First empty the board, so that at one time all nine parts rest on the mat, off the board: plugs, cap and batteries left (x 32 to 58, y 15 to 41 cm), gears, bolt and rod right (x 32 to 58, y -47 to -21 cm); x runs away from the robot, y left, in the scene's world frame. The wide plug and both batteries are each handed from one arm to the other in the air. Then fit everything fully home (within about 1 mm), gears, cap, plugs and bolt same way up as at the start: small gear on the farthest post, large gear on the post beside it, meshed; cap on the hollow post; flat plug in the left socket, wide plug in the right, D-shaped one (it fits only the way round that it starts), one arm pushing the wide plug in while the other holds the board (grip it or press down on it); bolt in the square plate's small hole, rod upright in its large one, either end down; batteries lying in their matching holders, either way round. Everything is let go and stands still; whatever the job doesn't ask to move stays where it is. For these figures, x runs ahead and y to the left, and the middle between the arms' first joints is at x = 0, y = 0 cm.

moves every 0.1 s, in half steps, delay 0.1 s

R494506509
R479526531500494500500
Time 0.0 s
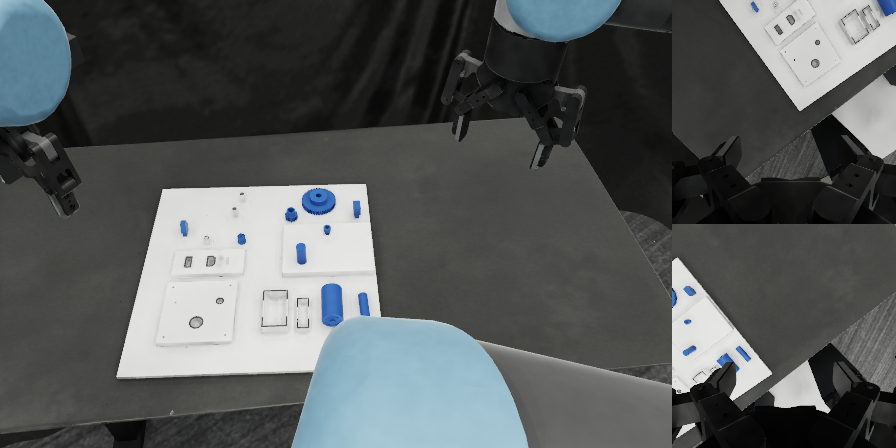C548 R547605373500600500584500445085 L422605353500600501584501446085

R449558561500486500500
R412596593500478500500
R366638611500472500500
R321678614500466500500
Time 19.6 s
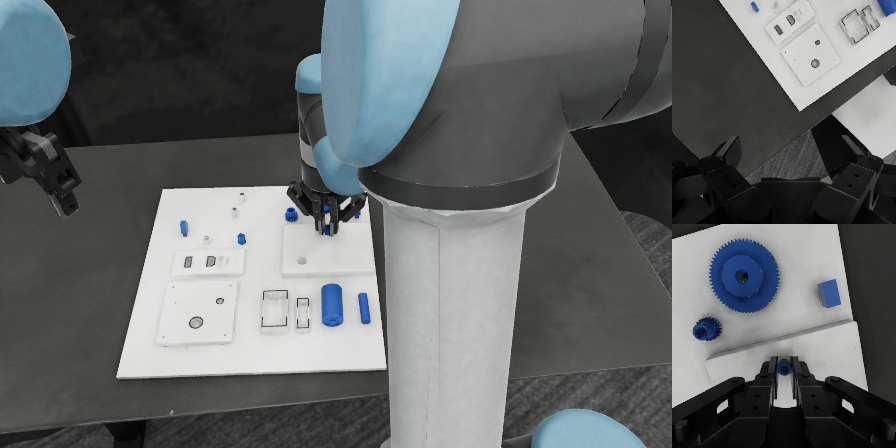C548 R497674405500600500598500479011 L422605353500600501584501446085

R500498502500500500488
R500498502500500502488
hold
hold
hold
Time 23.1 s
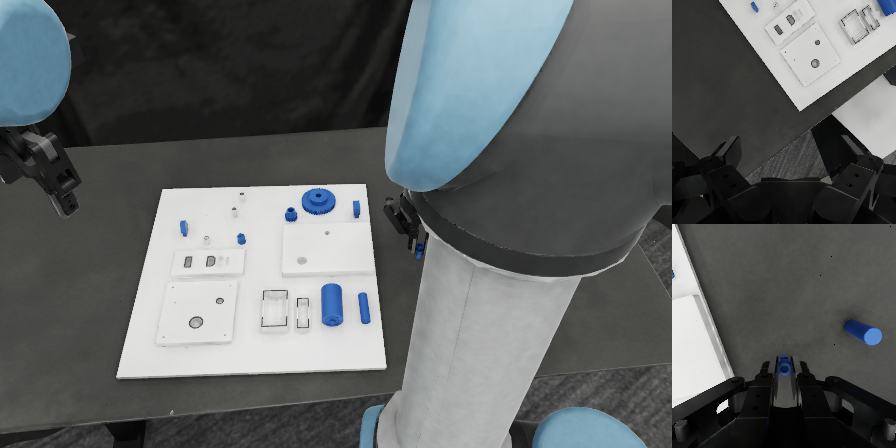C548 R536669389499600500598501479011 L422605353500600501584501446085

R534506469
R515504484
R507502493
R503502496
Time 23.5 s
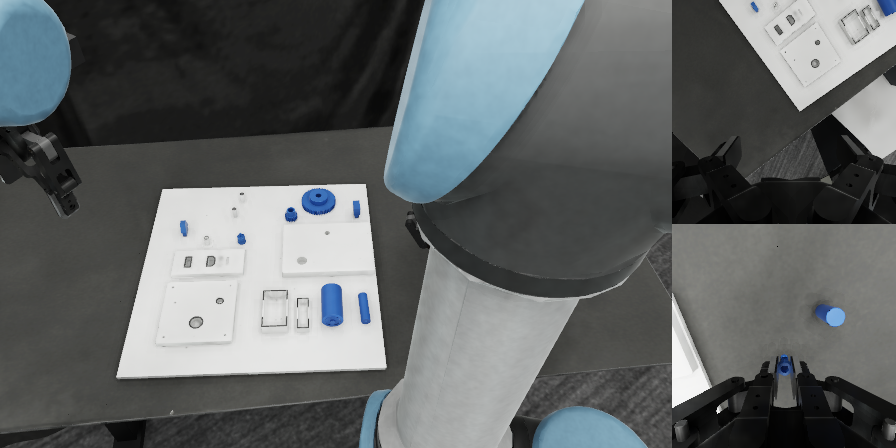C548 R542670385499600500598501479011 L422605353500600501584501446085

hold
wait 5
R498506502
R500514502
R500520500
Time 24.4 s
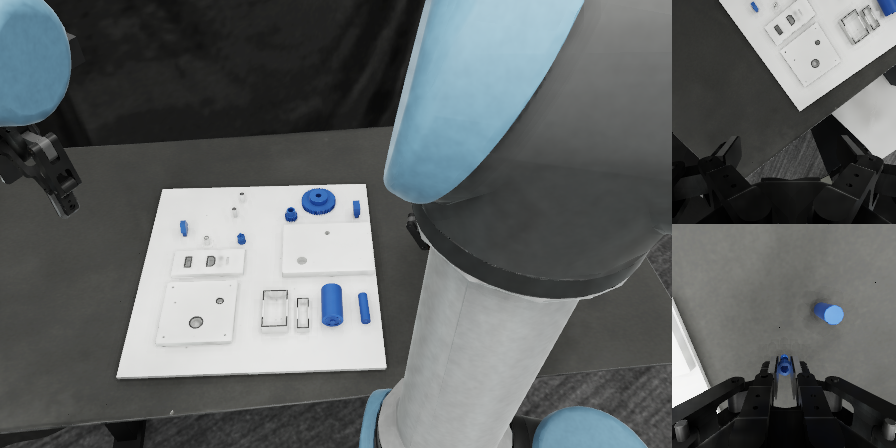C548 R542671384499600500598501479011 L422605353500600501584501446085

R500524500
R500520498
R500520498
R500518498
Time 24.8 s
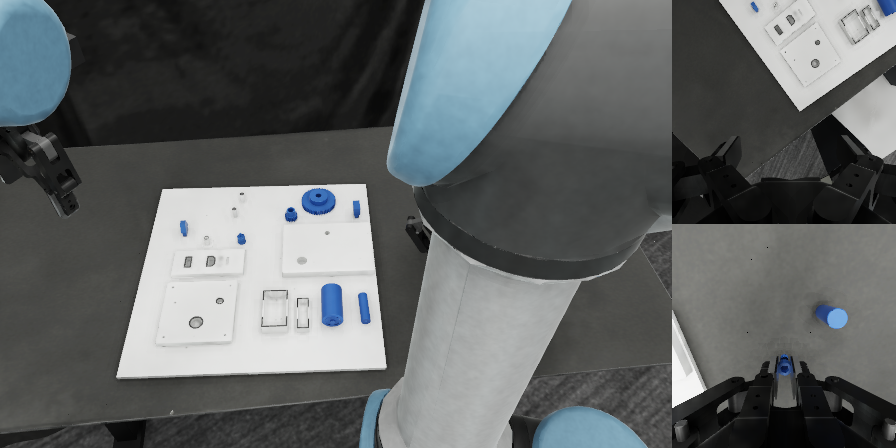C548 R542673385499600500598501479011 L422605353500600501584501446085

R500516498
R498514498
R499512496
R499510496
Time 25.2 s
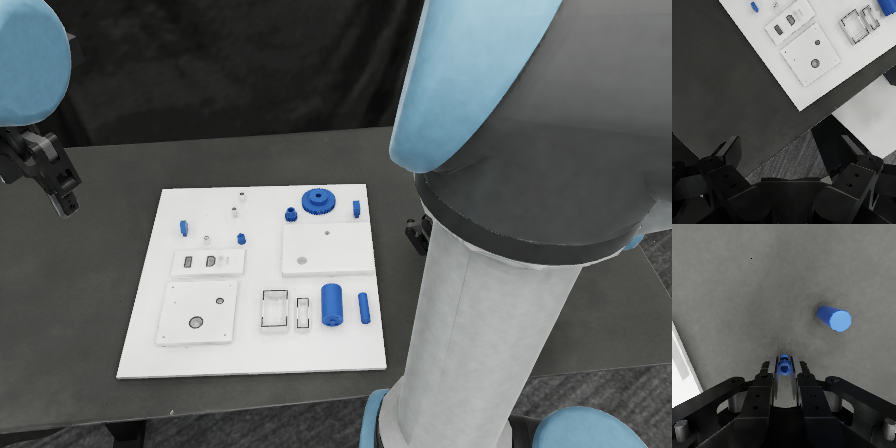C548 R542675385499600500598501479011 L422605353500600501584501446085

R501506496
R501504496
R501504496
R501504496
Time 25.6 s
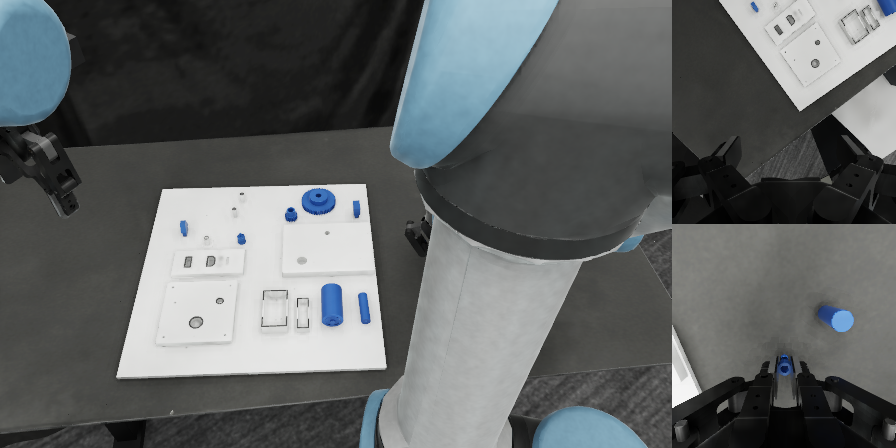C548 R542675385499600500598501479011 L422605353500600501584501446085

R500502498500500500515
R500502498500500500515
R500500500500500500515
R500500500500500500515
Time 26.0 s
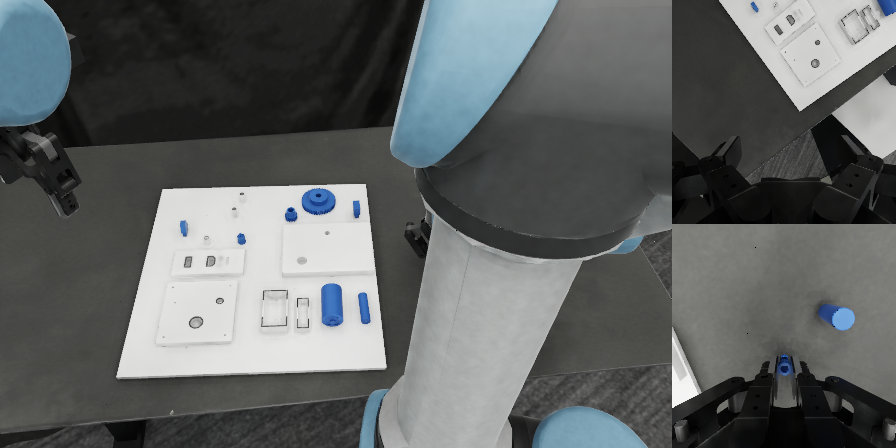C548 R542676384499600500598501479012 L422605353500600501584501446085

R500500500500500500513
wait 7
R500488500
R500476500
R500464500
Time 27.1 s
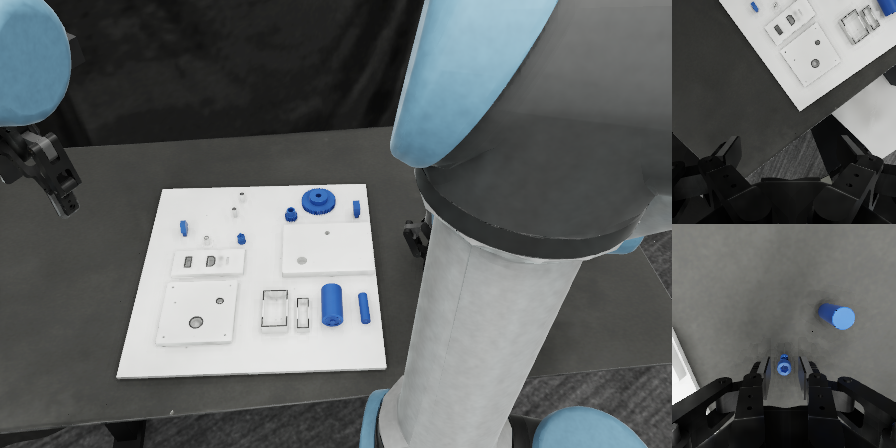C548 R542675384499600500598501478026 L422605353500600501584501446085

R502462502
R502470502
R502478502
R502486502
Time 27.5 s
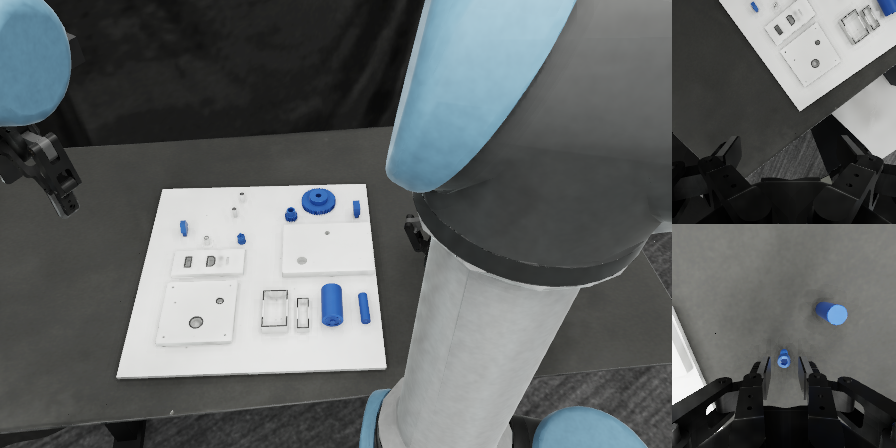C548 R542672384499600500598501478026 L422605353500600501584501446085

R500492502
R500494502
R500496502
R500496502
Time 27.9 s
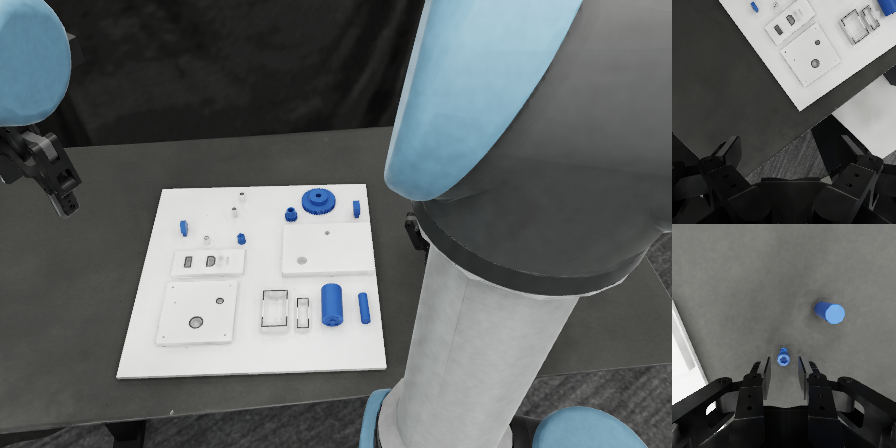C548 R542671384499600500598501478026 L422605353500600501584501446085

hold
hold
hold
hold
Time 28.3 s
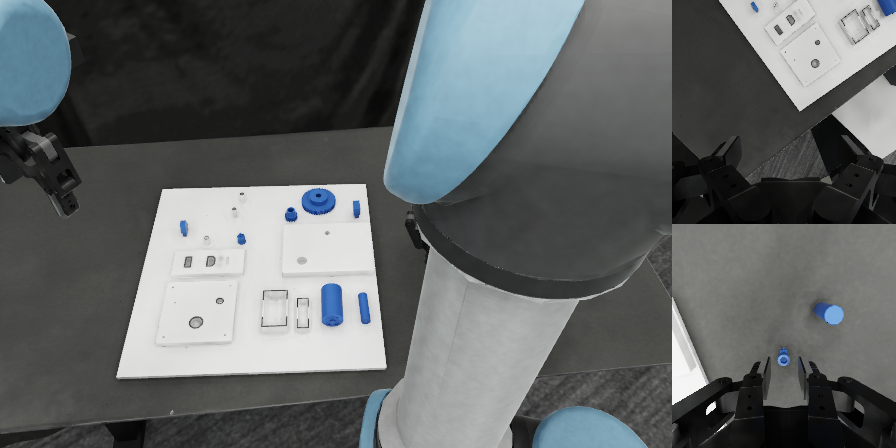C548 R542670384499600500598501479026 L422605353500600501584501446085

R489498514
R460494548
R409488596
R345486640
R275490667
R305496636
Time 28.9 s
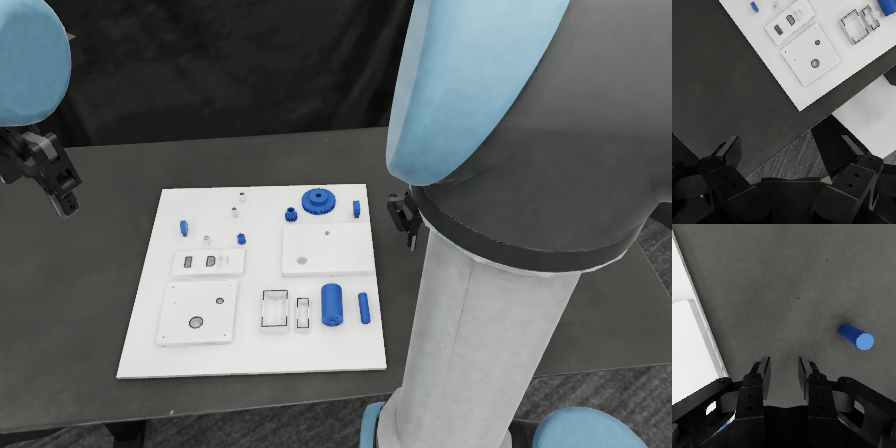C548 R533669394499600500598501479026 L422605353500600501584501446085

R264504627
R241514607
R291516577
R289520560
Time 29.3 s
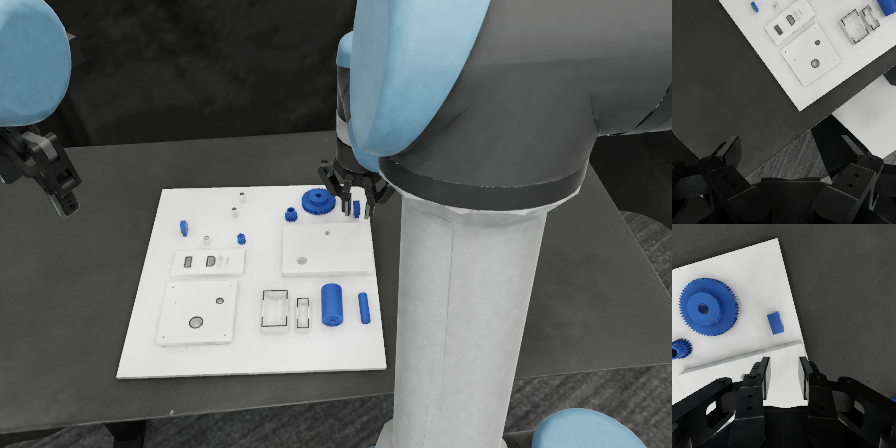C548 R506668411499600500598501479026 L422605353500600501584501446085

R330520537
R379518522
R421514511
R457512505
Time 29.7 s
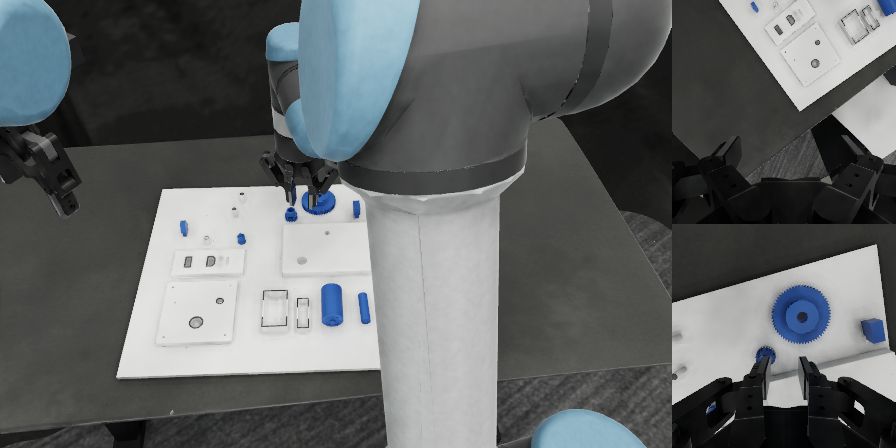C548 R484670417499600500598501479026 L422605353500600501584501446085

R480508501
R490508498
R496506497
R498506498
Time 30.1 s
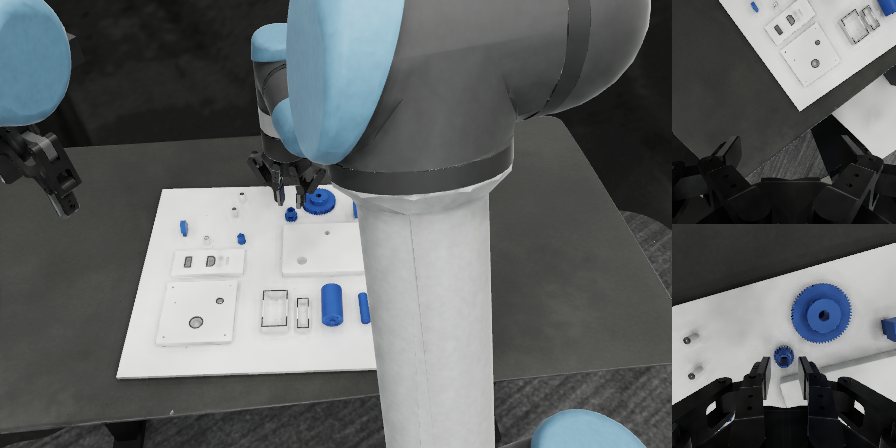C548 R480670418499600500598501479026 L422605353500600501584501446085

R500504498
hold
hold
hold
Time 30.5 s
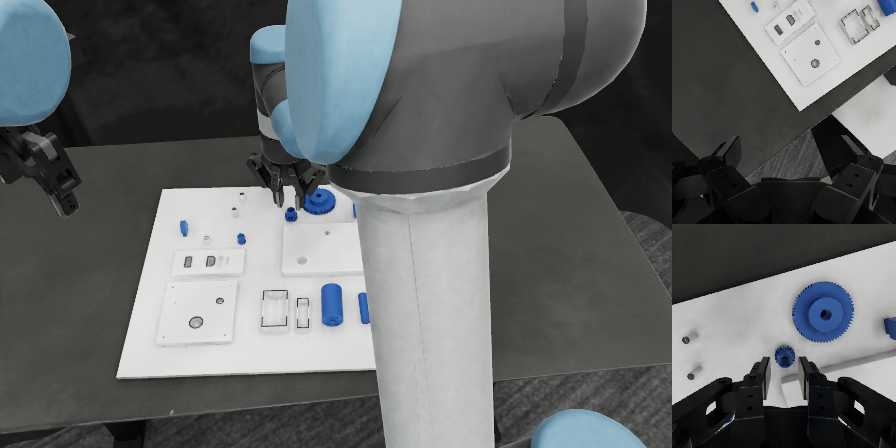C548 R480671417500600500598500479026 L422605353500600501584501446085

hold
R502508500
R502526500
R502534500
R502532500
R500522500
R500514500
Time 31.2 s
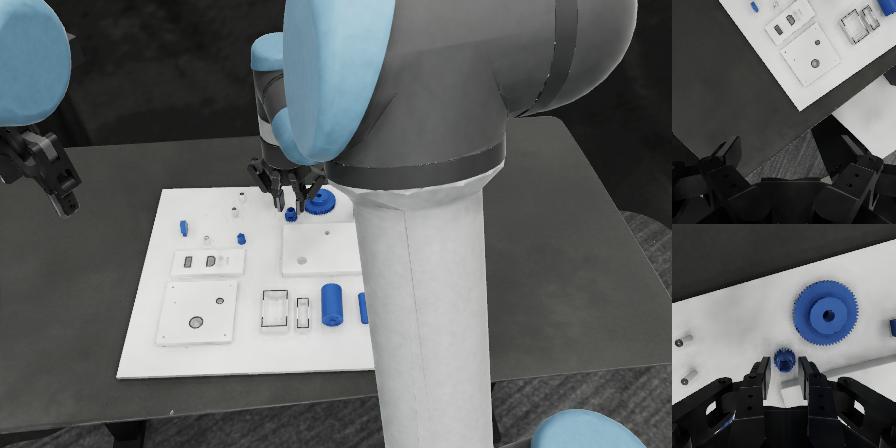C548 R480674417500600500598500478026 L422605353500600501584501446085

R500508500
R500504500
hold
hold
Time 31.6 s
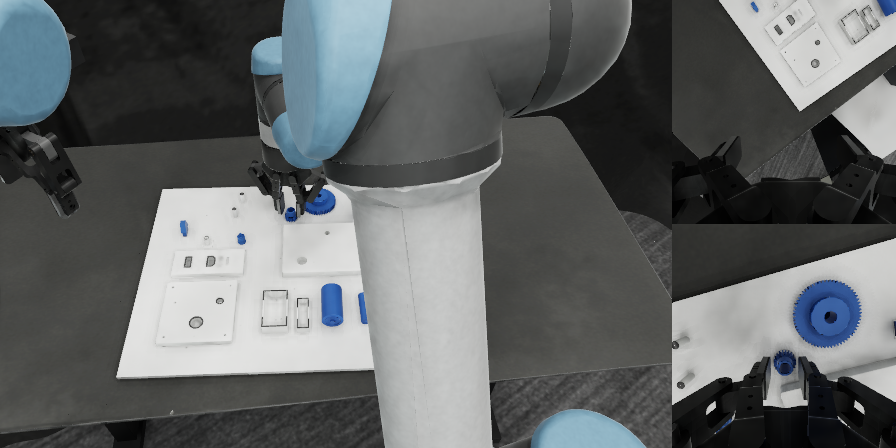C548 R480675417500600500598500478026 L422605353500600501584501446085

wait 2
R500500500500500500491
R500500500500500500491
R500500500500500500474
R500500500500500500474
R500500500500500500479
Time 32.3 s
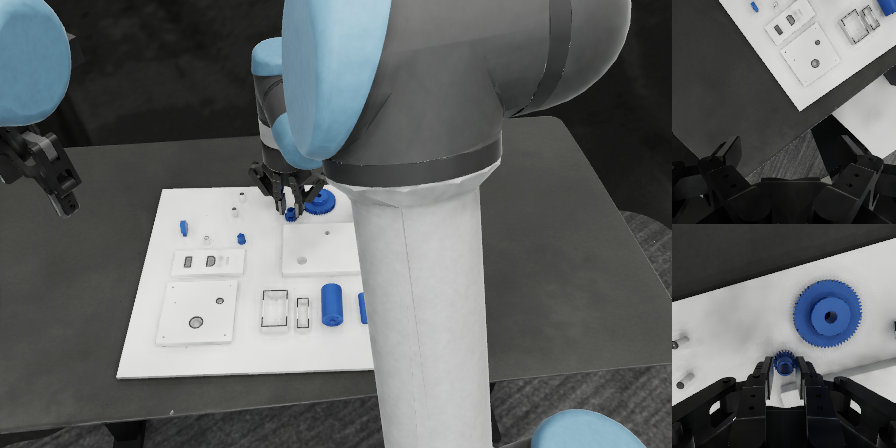C548 R480675417500600500598500478019 L422605353500600501584501446085

R500500500500500500483
R500500500500500500486
R500500500500500500486
R500500500500500500486
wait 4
R500488500
R500476500
R500464500
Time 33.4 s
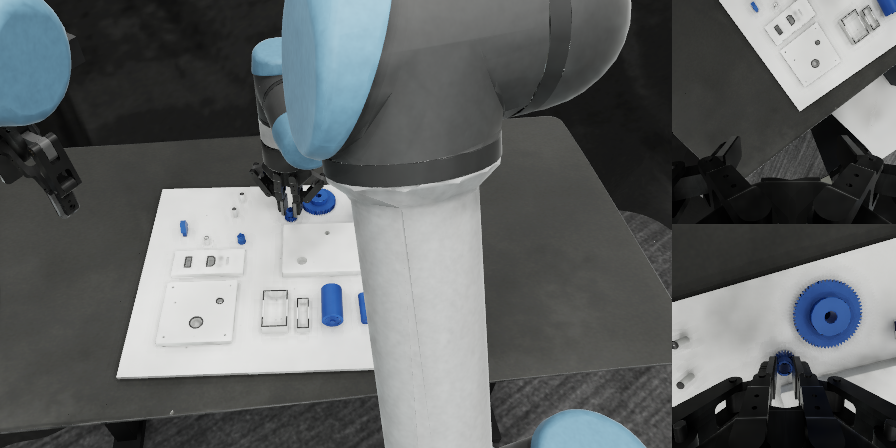C548 R480675417500600500598500478014 L422605353500600501584501446085

R500454502
R500448502
R500444502
R500454502
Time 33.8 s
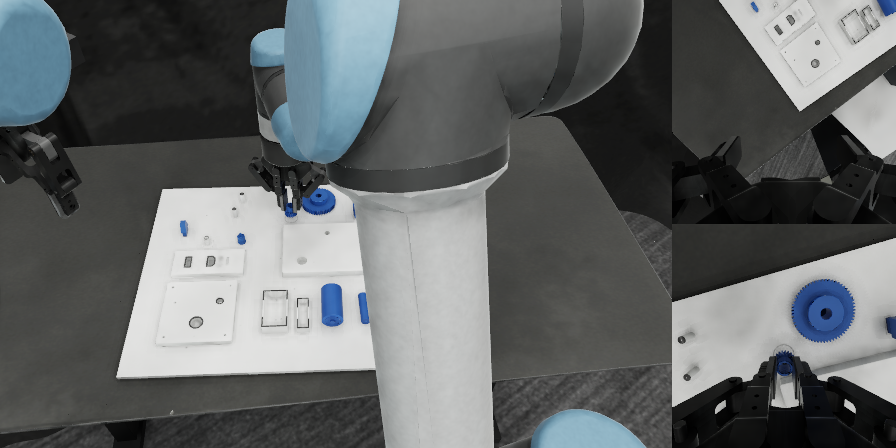C548 R480671417500600499598500478014 L422605353500600501584501446085

R499466504
R499476504
R499484504
R499488504
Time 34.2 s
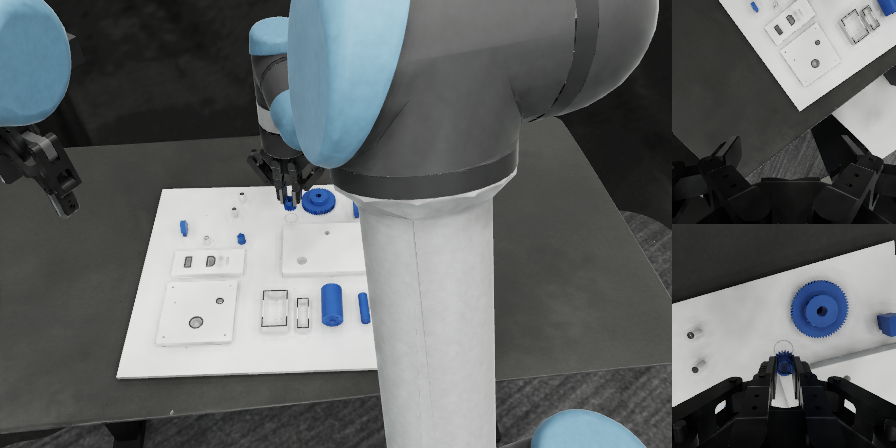C548 R480668417500600499598500478014 L422605353500600501584501446085

R499490504
R499492504
R500494502
R500496502
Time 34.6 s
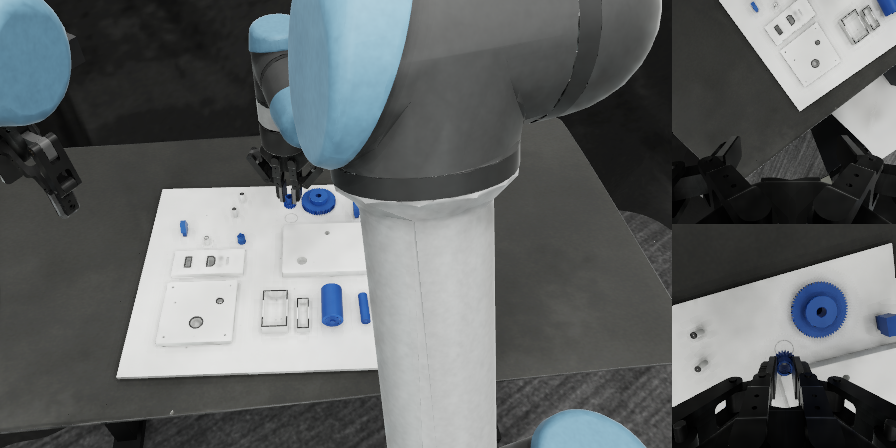C548 R480667417500600500598500478014 L422605353500600501584501446085

hold
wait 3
R531502499
R609500494
R709498476
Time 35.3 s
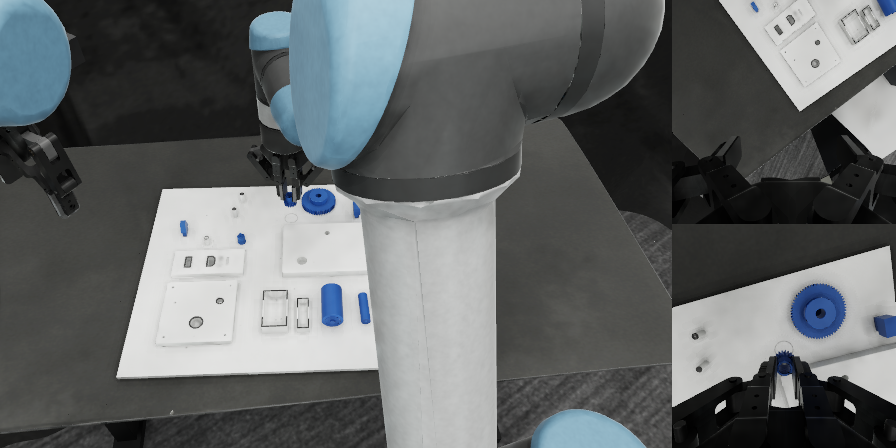C548 R481666418499600500598501478014 L422605353500600501584501446085

R797500446
R754502447
R772508415
R690508428
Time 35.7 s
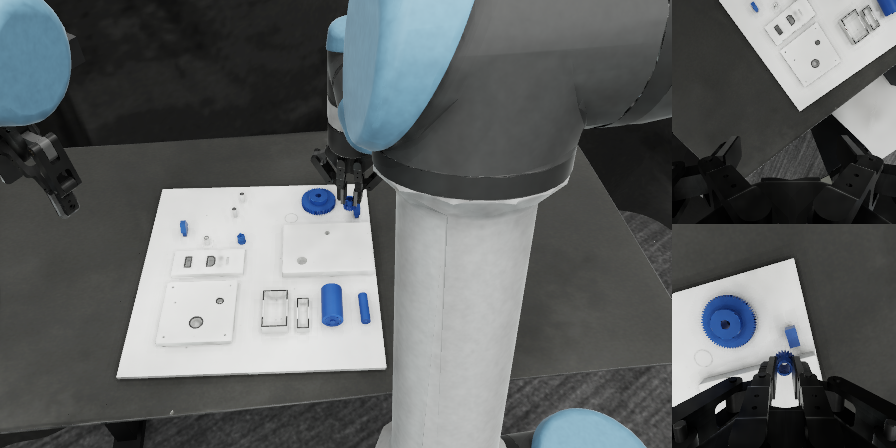C548 R510666414499600500598500478014 L422605353500600501584501446085

R687512412
R652512418
R608510437
R568508457
